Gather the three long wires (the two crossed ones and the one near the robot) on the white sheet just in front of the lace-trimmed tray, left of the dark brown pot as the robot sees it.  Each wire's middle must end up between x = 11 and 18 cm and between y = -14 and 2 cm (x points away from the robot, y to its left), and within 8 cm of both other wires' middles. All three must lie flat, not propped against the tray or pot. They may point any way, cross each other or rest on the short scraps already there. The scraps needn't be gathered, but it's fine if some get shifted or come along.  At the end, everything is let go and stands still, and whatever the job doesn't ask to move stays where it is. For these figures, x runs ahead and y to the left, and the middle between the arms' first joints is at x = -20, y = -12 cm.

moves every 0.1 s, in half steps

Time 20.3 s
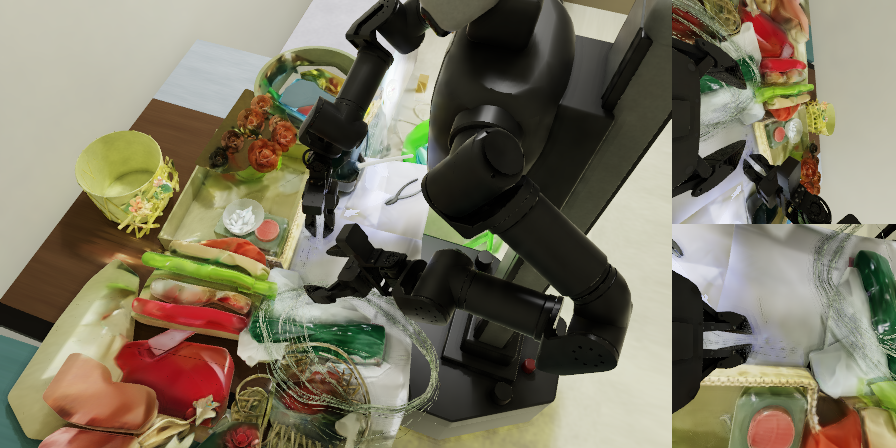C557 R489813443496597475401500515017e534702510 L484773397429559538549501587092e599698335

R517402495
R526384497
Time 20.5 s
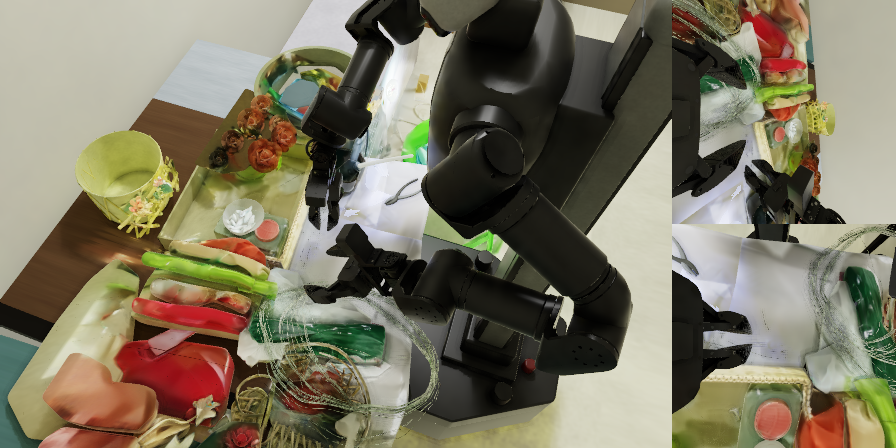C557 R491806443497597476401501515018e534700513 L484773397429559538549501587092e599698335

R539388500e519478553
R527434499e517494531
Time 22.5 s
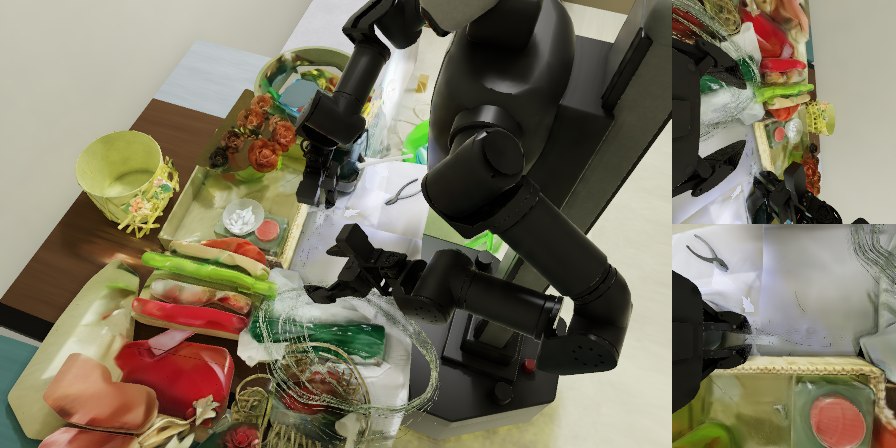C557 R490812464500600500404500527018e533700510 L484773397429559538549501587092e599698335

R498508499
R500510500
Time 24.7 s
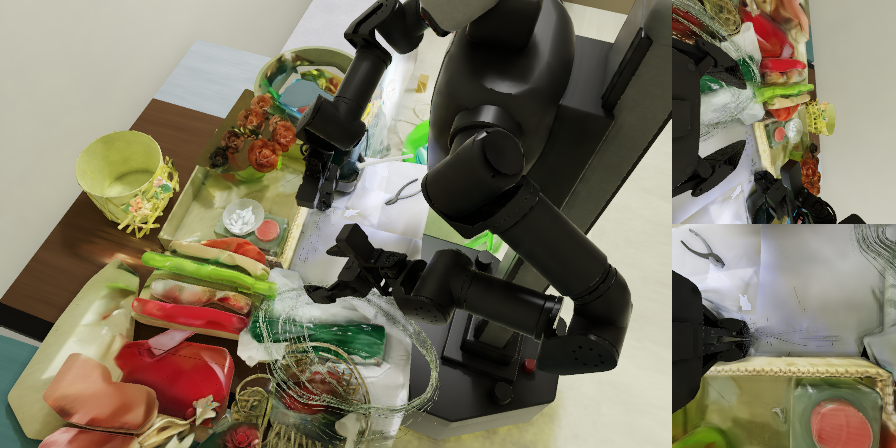C557 R489814464500600500404500527001e534702509 L484773397429559538549501587092e599698335

hold
R502494499504500515500
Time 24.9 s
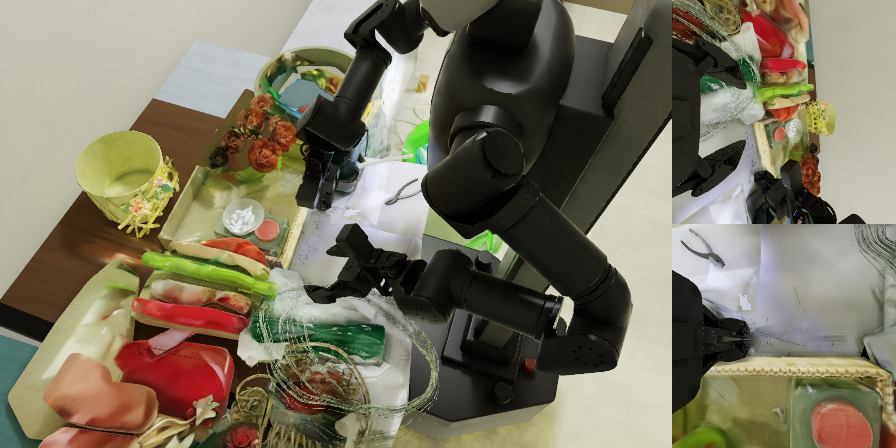C557 R489814464497600501404497527001e534703509 L484773397429559538549501587092e599698335

R502486499508500531500
R511490489507498533500
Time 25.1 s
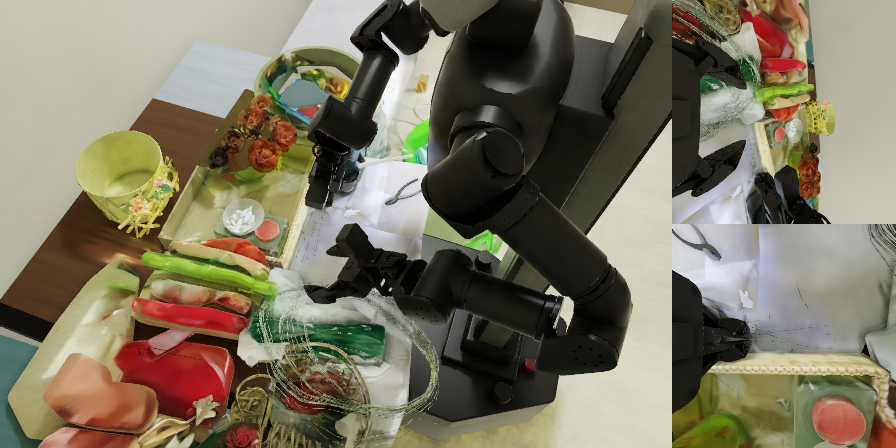C557 R489813465485599505405484526001e538706511 L484773397429559538549501587092e599698335

R509496487506498536500
R510500491508500535500
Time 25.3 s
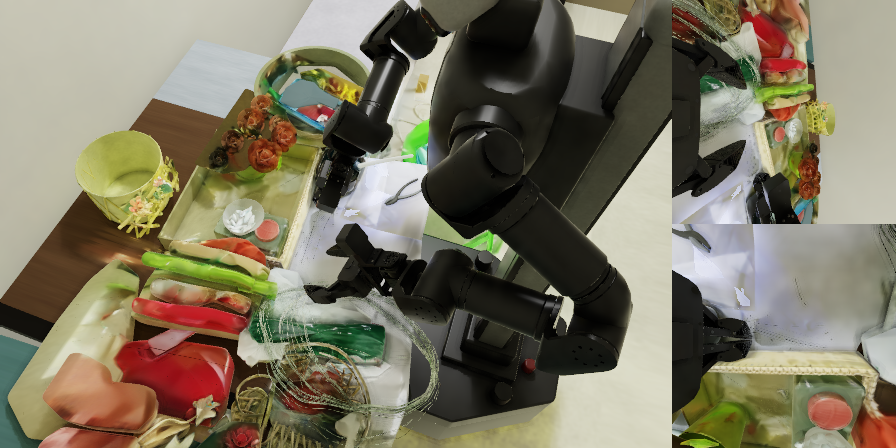C557 R488812465471595509408470525001e544710512 L484773397429559538549501587092e599698335

R514502492507500533500
R514502490507500533500
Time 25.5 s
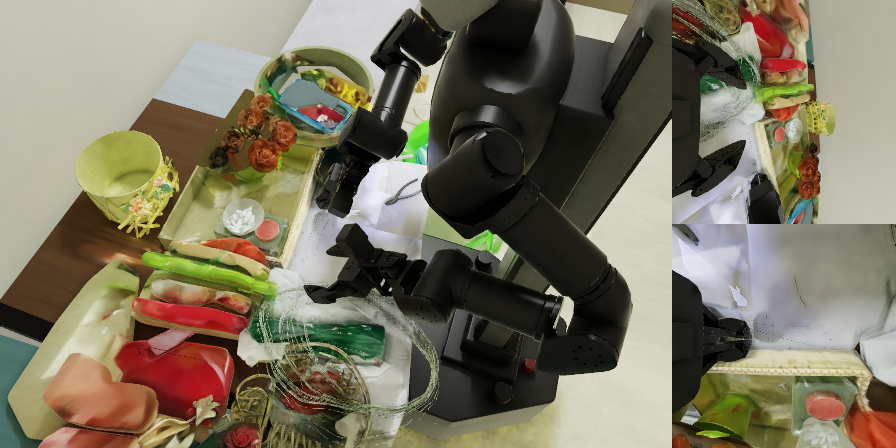C557 R489812464461592511411460524001e548714511 L484773397429559538549501587092e599698335

R514502496509500533500
R512504492505500517500
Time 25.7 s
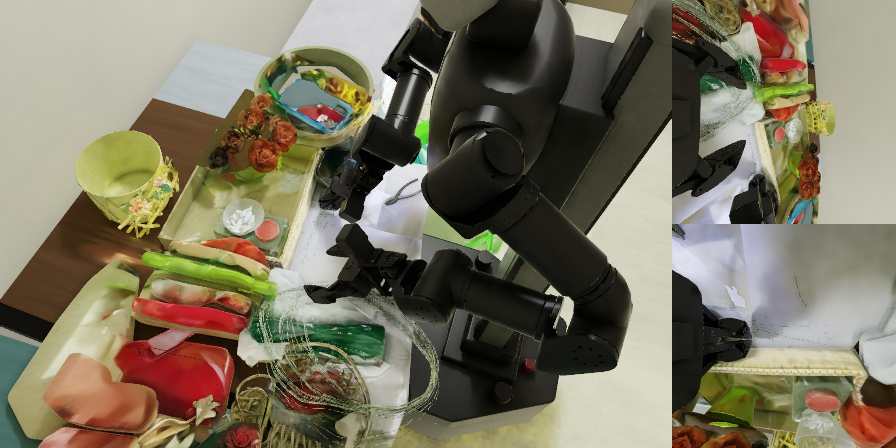C557 R490812464450585514418448522001e555719510 L484773397429559538549501587092e599698335

R511506495
hold
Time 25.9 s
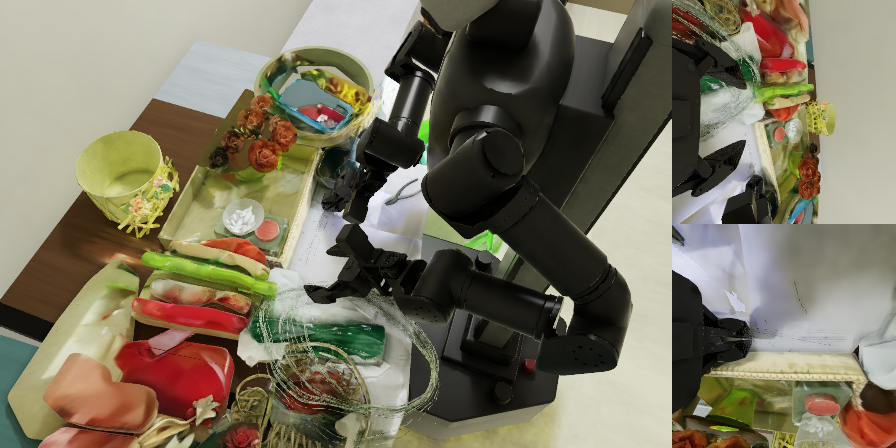C557 R491813463449585514418447522001e556720510 L484773397429559538549501587092e599698335

R496496499
R496498499
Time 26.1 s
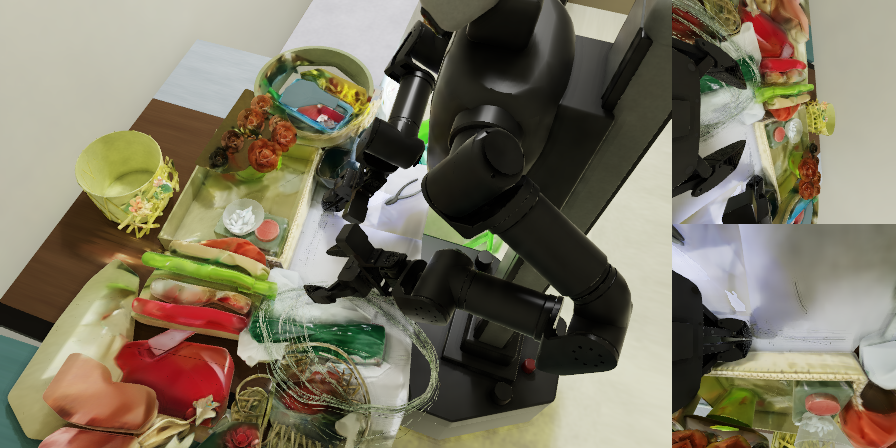C557 R491813464449585514418447522001e556720510 L484773397429559538549501587092e599698335

R496498499
hold
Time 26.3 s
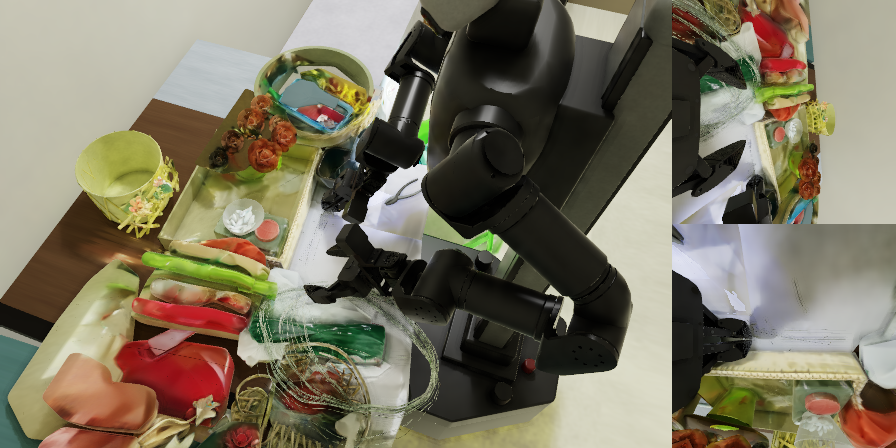C557 R490813464449585514418447522001e556720510 L484773397429559538549501587092e599698335

hold
hold
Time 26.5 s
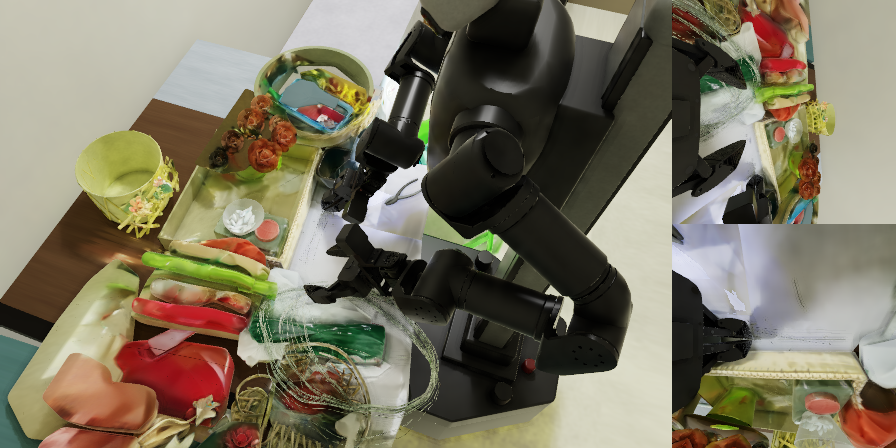C557 R490812464449585514418447522001e556720510 L484773397429559538549501587092e599698335

hold
hold
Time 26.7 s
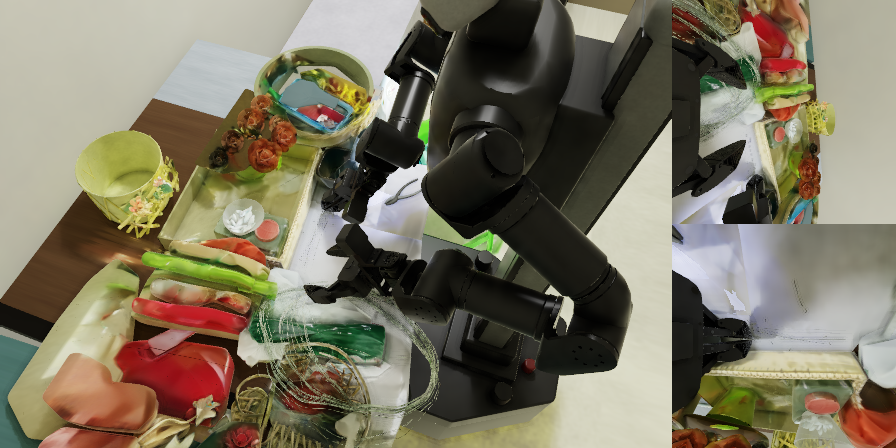C557 R490812463449585514418447522001e556720510 L484773397429559538549501587092e599698335

hold
hold
R500498500500500500518
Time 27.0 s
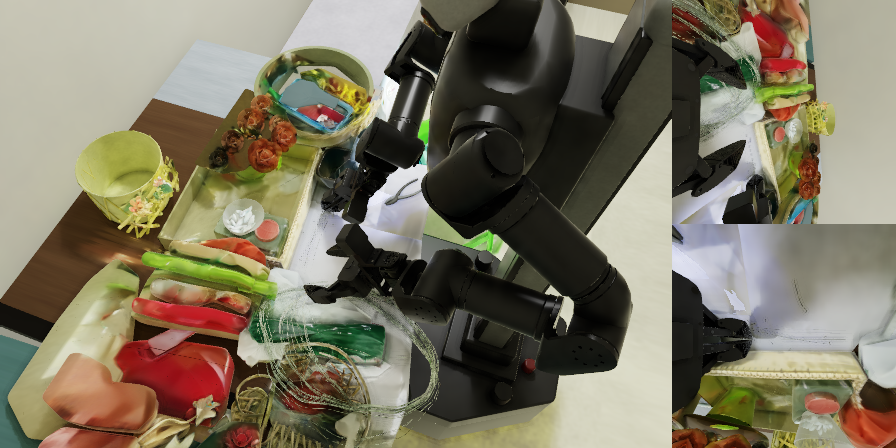C557 R490812463449585514418447522002e556720510 L484773397429559538549501587092e599698335

R500496500500500500518
R500494500500500500515
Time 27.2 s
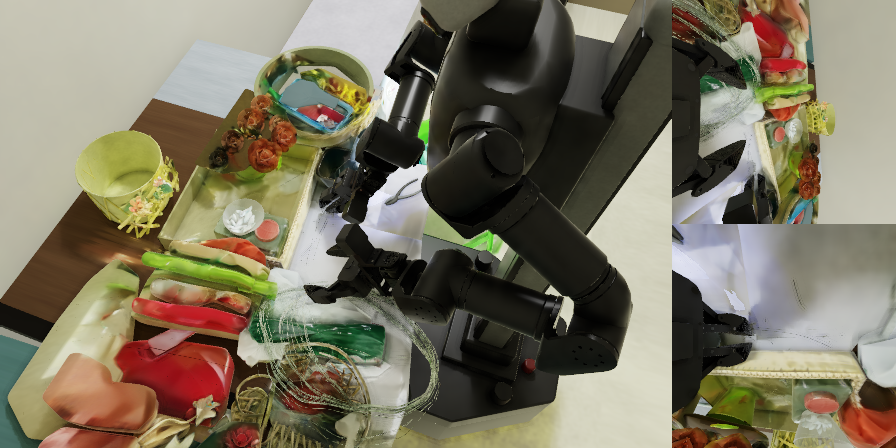C557 R490812463449585514418447522014e556719510 L484773397429559538549501587092e599698335

R501492502500500500506
R512458497498500492500
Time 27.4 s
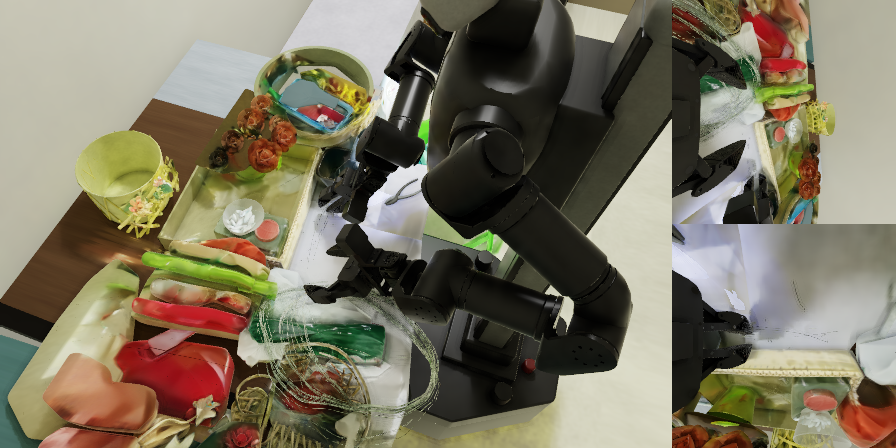C557 R491810463450585514418448522017e555719510 L484773397429559538549501587092e599698335

R523426492496500485500
R521406480494500485500
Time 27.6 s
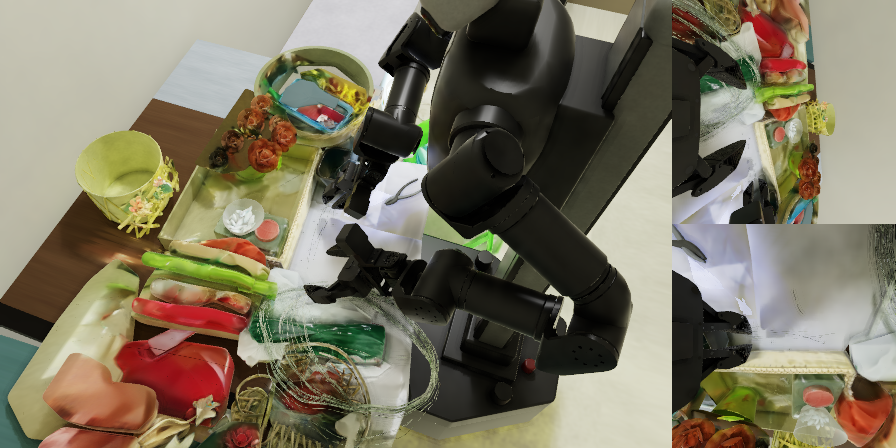C557 R494805462454588513415453523017e551715512 L484773397429559538549501587092e599698335

R520396482495500483500e394402521
R515416486496498486500e421424513
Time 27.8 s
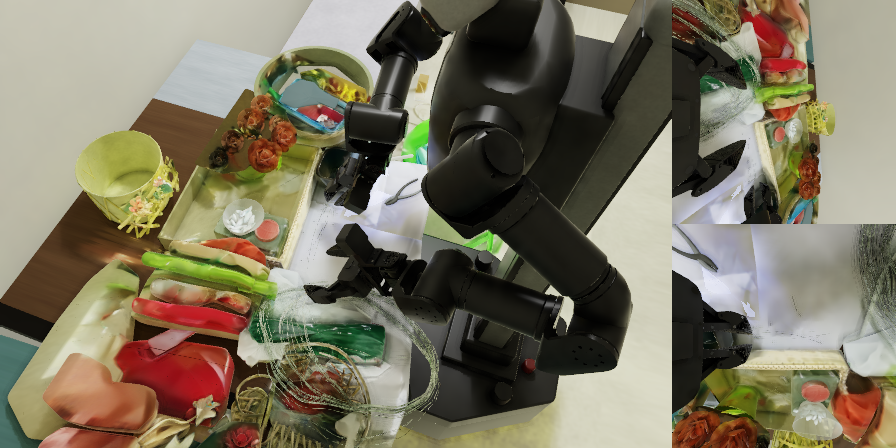C557 R496801461457590512414456524017e545711513 L484773397429559538549501587092e599698335

R506436492498498492500e449446510
R496466499e476474504
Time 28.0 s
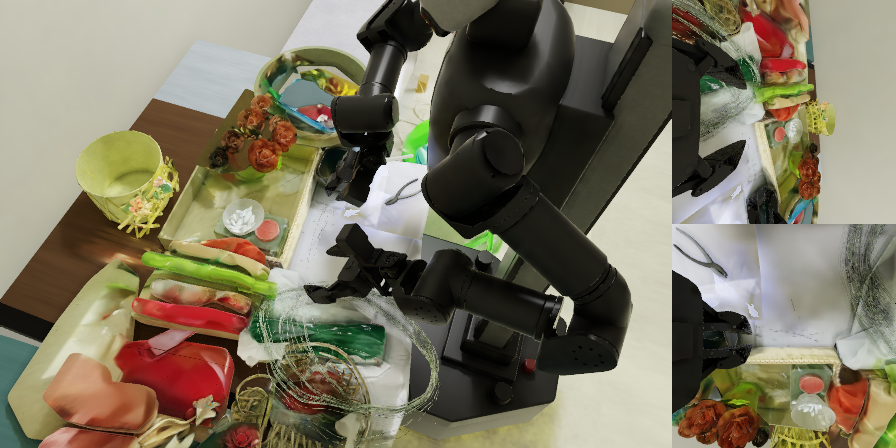C557 R496794460460591511412459524017e539705514 L484773397429559538549501587092e599698335

R499492502
hold
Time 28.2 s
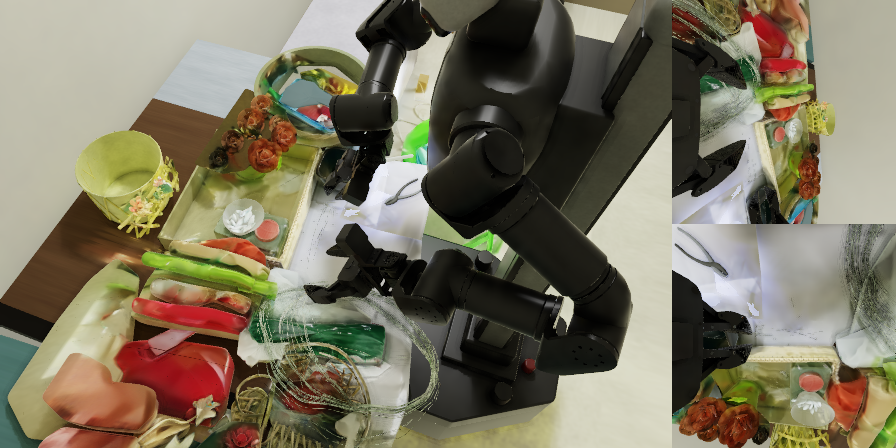C557 R496793460460591510412458524017e539704514 L484773397429559538549501587092e599698335

hold
R504502501
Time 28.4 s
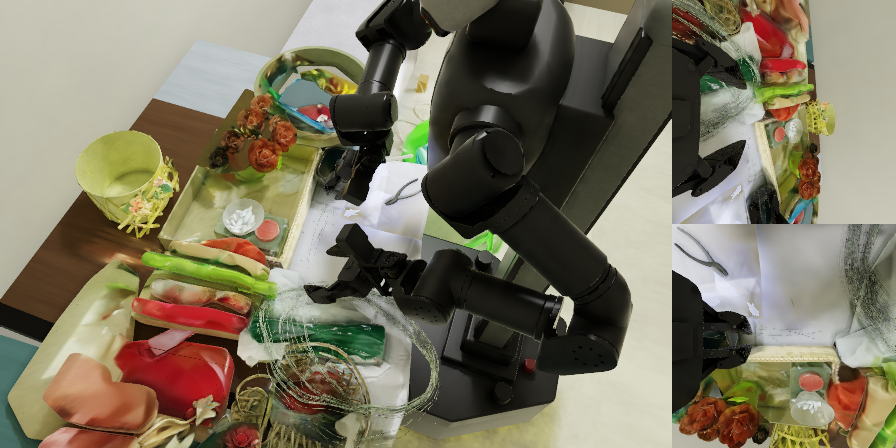C557 R496793460460591510412458524017e539704514 L484773397429559538549501587092e599698335

R504502501
hold
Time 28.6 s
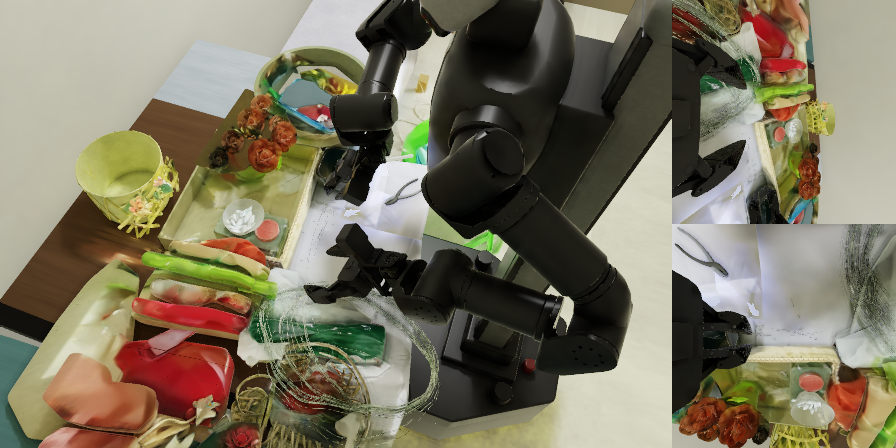C557 R496793460460591510412458524017e539704514 L484773397429559538549501587092e599698335

hold
hold
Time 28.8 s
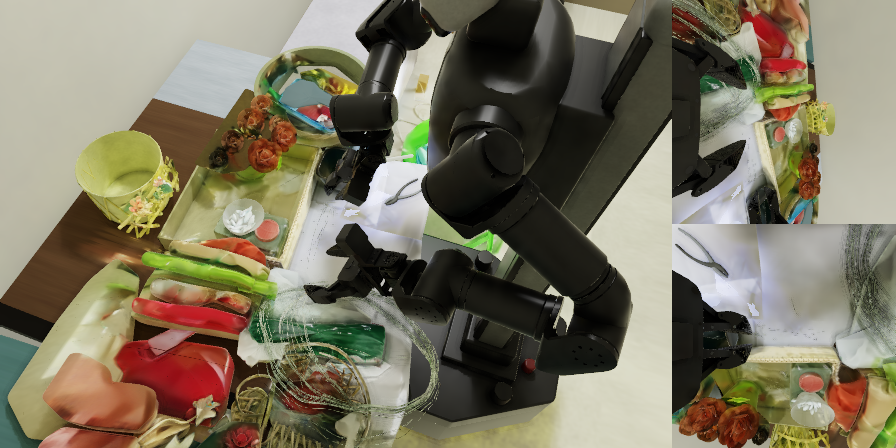C557 R496793460460591510412459524017e539704514 L484773397429559538549501587092e599698335

hold
hold
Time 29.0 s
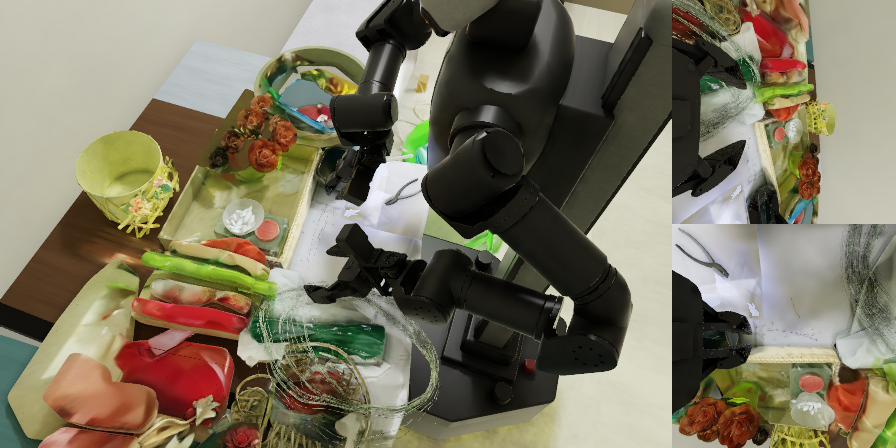C557 R496793460460591510412459524017e539704514 L484773397429559538549501587092e599698335

hold
hold
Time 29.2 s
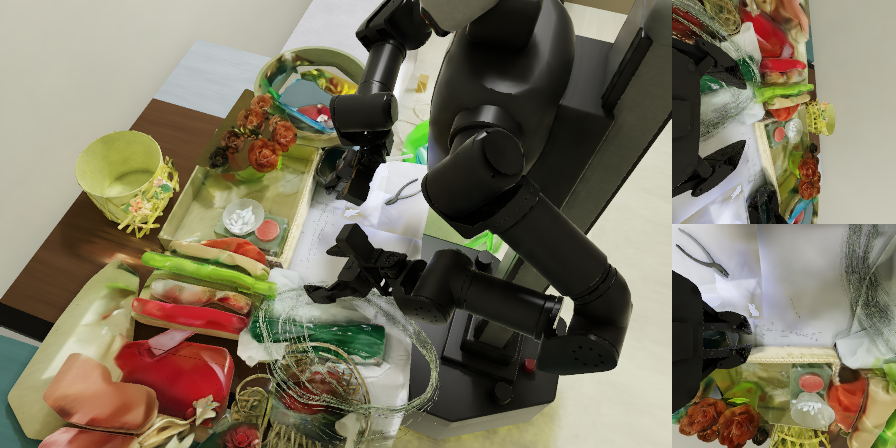C557 R496793460460591510412459524017e539704514 L484773397429559538549501587092e599698335

done
